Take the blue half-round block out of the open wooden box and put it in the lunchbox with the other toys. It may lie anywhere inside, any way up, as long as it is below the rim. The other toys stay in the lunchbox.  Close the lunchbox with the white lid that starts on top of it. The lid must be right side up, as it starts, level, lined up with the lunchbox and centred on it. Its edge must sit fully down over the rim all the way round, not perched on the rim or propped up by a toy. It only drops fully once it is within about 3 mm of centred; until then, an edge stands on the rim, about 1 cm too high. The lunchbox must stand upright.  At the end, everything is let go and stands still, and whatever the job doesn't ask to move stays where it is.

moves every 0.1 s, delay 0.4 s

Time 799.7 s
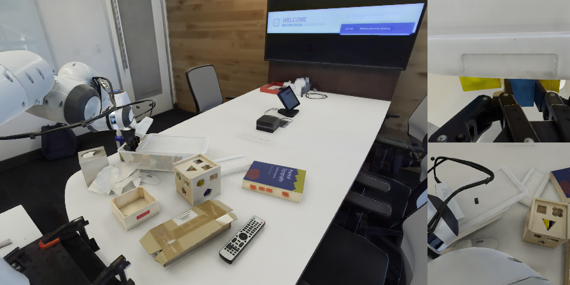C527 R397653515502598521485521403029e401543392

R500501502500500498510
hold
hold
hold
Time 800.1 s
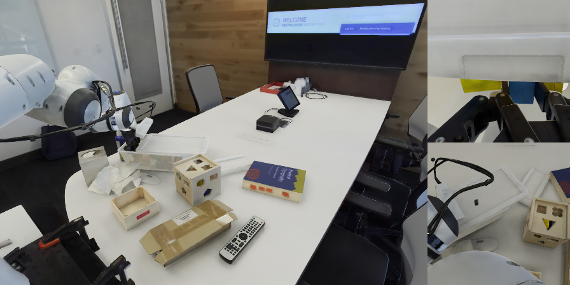C527 R397653515502598522485522404039e400545392

hold
hold
hold
hold
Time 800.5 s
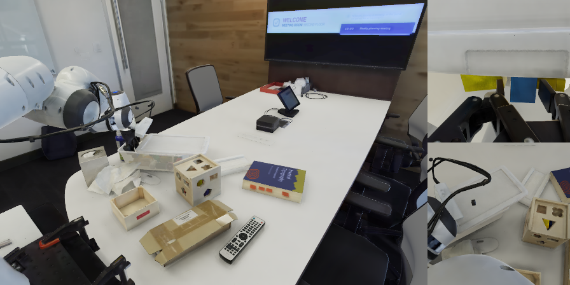C527 R396653516503598522486522404045e399546392

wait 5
R499487496
R498474493
R498452488
R498434483
R504424475
R509422466498499500500
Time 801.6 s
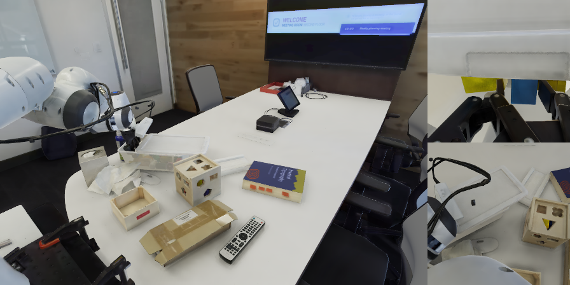C527 R397653516504597522486522404045e399545392

R521440460496498500491
R529460456494497501491
R533477455492497501493
R535490457492496502500
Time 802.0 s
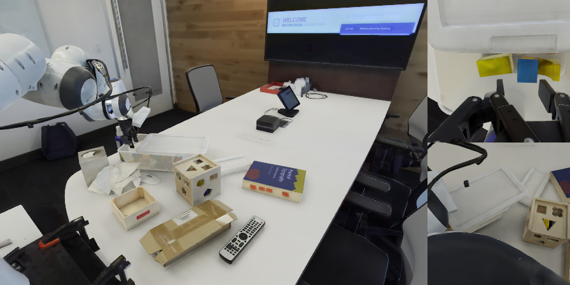C527 R397637516504597523485523404045e401530392

R535495461492495502500
R534497465492494503500
R534497467492494503500
R534496470492494503500
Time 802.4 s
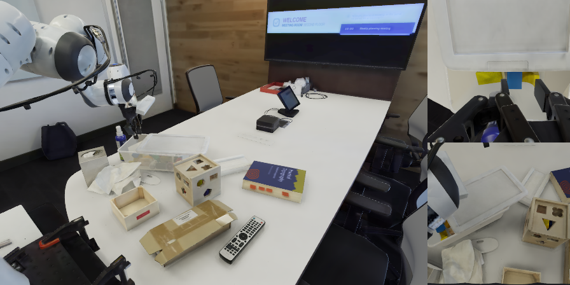C527 R407624509505598518484519403036e407514388

R531495472493495503500
R521494478495495503500
R516494482496495503500
R512494484496495503500
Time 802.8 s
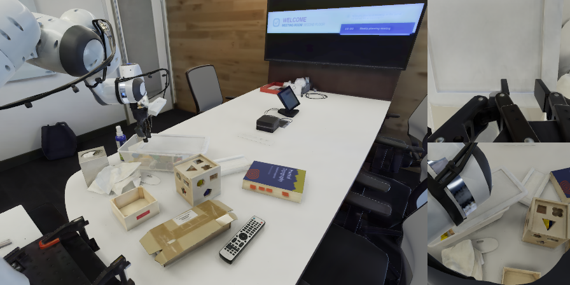C527 R421626501504599510486511402036e414511386

R510494486497496502500
R509494488497496502500
R508493490498496502500
R506493492498496502500
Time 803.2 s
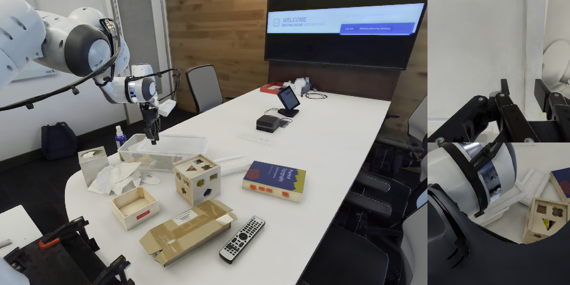C527 R431626495503600505487505401036e419511384

R505493493499496502500
R504493494499496502500
R504493494499497502500
R504493495499497502500
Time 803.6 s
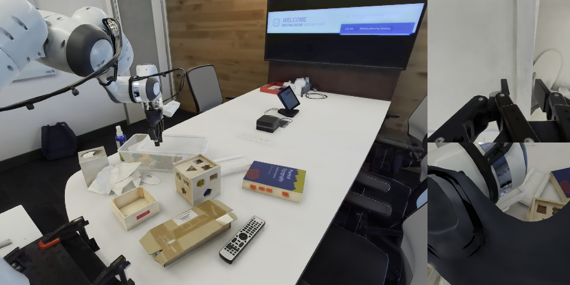C527 R435627492502600502488502401036e420511384

R502493496499497502500
R499493497500497502500
R497494499500497502500
R496494499500497502500
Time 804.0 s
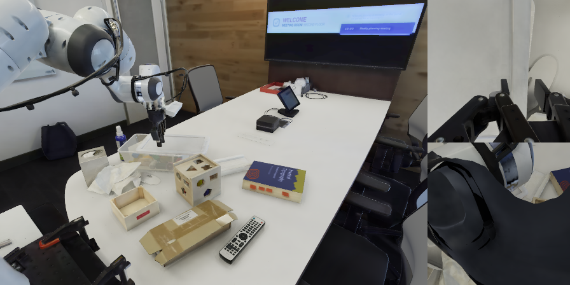C527 R438627490502600500488500401036e421511383

R496494499500496502500
R496494499501496502500
R497495499501497502500
R498496498
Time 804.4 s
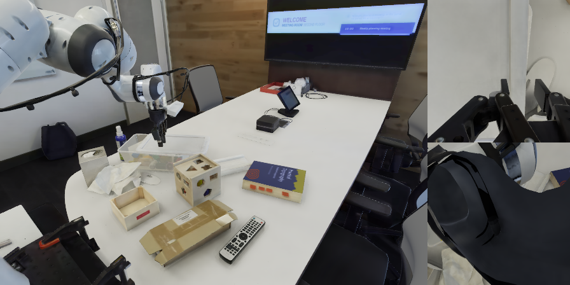C527 R439626490502600499488500401036e422511383

R499498497
R499499496
R498500496
R499500497
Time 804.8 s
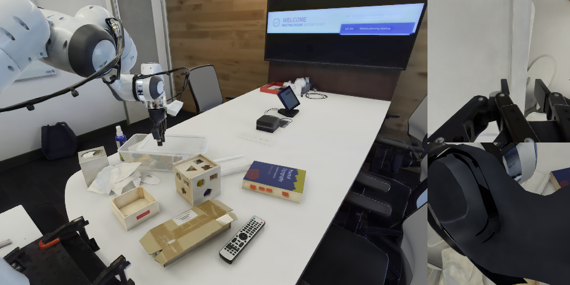C527 R438625490501600500491500400036e422510383

hold
hold
hold
R501501502
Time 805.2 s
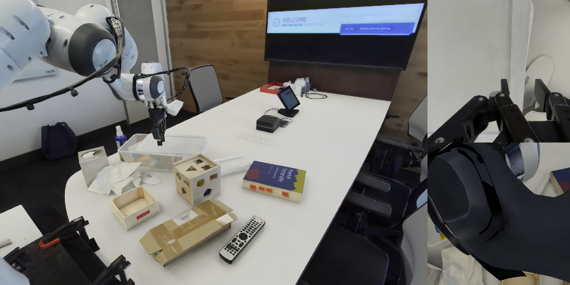C527 R438625490500600500491500400036e423510382

R500501502
R500501502
R500501502
R500501502
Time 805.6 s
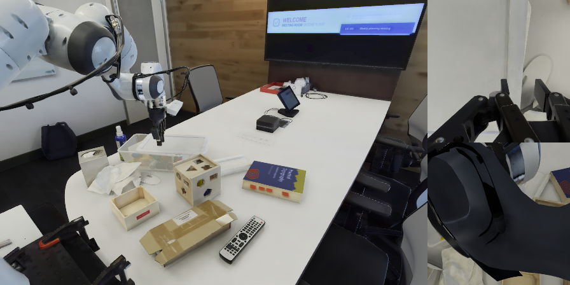C527 R438625489500600500492500400036e423509382

R500501502
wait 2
R505505500
R510509499
R517515498
R521519499
R520520500
R516521502
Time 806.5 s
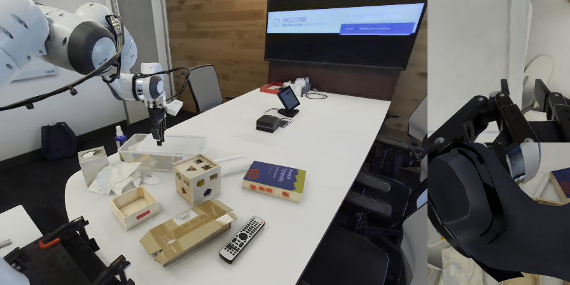C527 R438625489500600500492500400036e423509382

R511519504
R508516506
R506514508
R506514508
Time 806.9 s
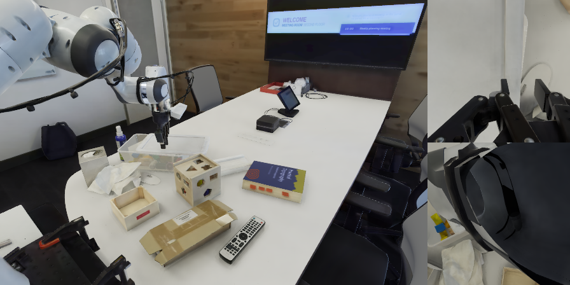C527 R442628487500600500490500401036e425511382

R506514508
R506512508
R506512508
R506512508
